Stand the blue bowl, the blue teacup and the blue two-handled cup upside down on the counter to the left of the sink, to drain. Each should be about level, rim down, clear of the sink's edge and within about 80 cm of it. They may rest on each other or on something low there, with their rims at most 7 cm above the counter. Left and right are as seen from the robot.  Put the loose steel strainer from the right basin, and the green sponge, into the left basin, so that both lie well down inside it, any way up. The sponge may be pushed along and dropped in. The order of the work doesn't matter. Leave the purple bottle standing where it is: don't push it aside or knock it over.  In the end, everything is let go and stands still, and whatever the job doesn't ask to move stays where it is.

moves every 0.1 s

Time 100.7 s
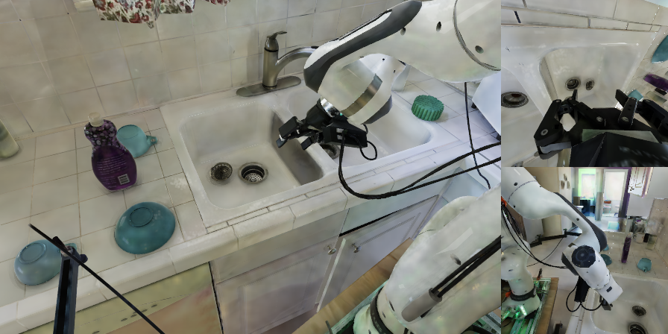C545 R521652418448584513419456462088e579531316

R535490523508511501500
R537490526509511501500
R542490528510512501500
R535490524508510501500
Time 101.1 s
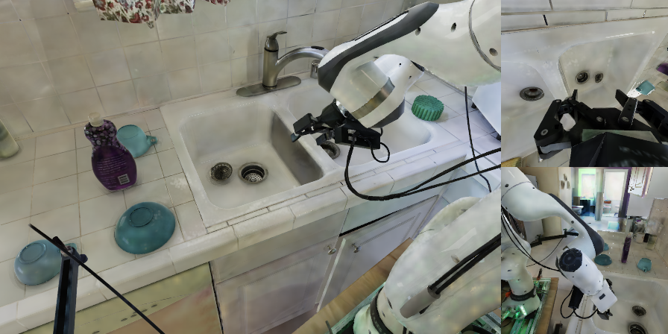C545 R532652423451584524414458470088e581532314

R536490525508510501500
R538489527509510500500
R543490530510511500500
R536490526509509500500
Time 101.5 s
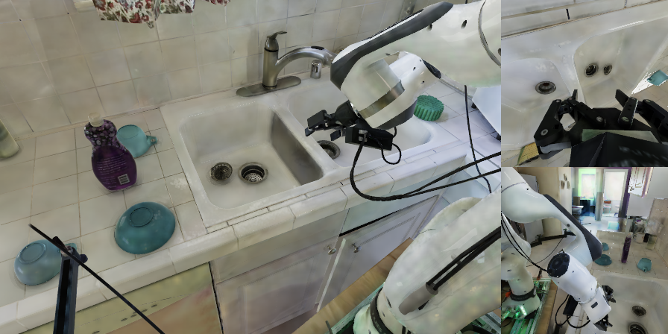C545 R543651428454582534411460476088e583532313

R538491526509509500500
R539490529509509499500
R543490532510510498500
R534489530508508498500
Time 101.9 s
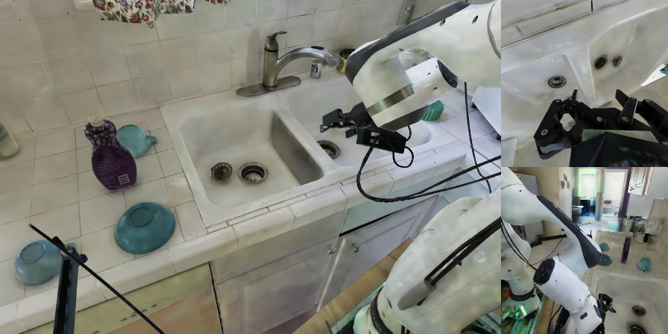C545 R555652433459580545409462484088e585532314

R535488533508508498500
R538488537509509497500
R544489540510510496500
R538490537508508496500
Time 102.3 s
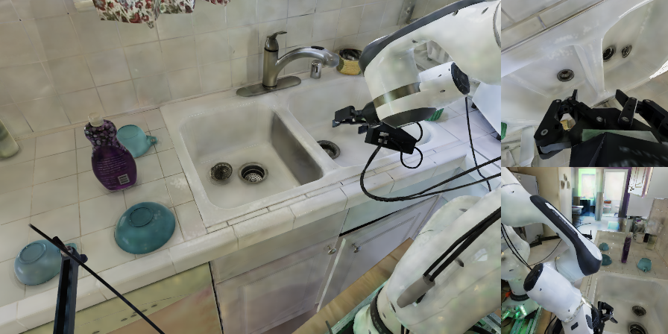C545 R565651438464577553408463490088e585532316

R540491538508507495500
R542490540508508495500
R547490542509509494500
R540489538508507494500
